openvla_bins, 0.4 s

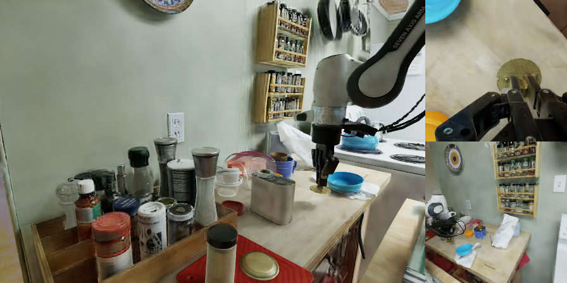R 320 116 655, 0 98 19, -8 19 -98, 15. Camera 321, 1 -98 -20

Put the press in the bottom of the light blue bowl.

158 113 159 127 129 126 0
